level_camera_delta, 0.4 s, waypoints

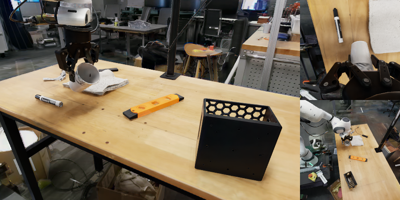R -216 230 611, -7 100 6, 58 0 82, 61. Camera 327, 1 45 89, 100 -3 0

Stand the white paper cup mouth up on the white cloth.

R496494604469477446499
